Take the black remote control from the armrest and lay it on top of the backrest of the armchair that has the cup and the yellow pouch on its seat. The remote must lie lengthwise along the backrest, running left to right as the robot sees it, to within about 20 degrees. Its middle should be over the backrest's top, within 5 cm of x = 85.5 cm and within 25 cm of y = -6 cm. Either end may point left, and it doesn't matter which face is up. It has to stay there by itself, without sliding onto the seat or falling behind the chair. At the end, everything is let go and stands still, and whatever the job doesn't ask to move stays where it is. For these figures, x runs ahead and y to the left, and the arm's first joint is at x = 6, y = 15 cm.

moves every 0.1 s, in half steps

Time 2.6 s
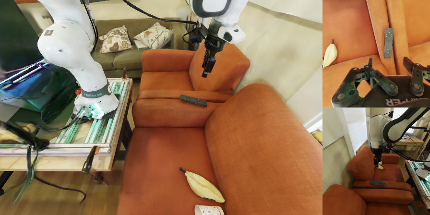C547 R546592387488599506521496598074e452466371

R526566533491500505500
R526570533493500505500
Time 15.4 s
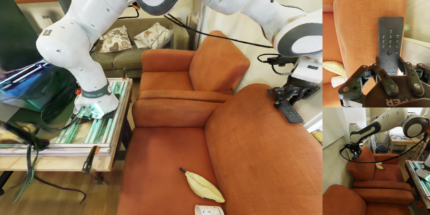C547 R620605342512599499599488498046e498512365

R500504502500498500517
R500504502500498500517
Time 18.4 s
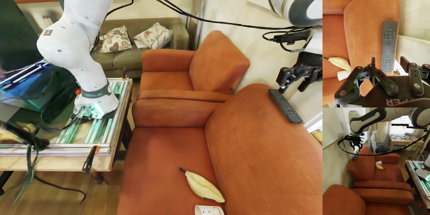C547 R615585343512599500599488499062e491498366

hold
hold
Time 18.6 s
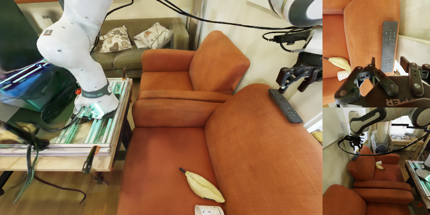C547 R615585343512599500599488499062e491498366

hold
hold
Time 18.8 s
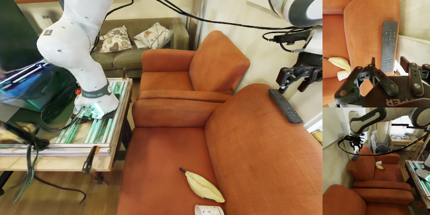C547 R615585343512599500599488499062e491498366

hold
hold
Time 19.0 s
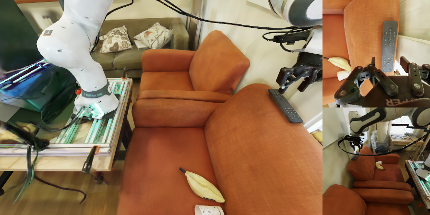C547 R615585343512599500599488499062e491498366

hold
hold
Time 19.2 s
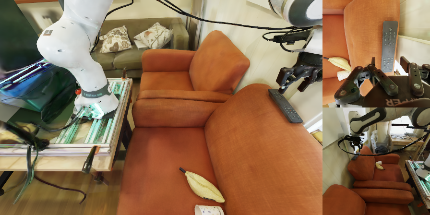C547 R615585343512599500599488499062e491498366

done
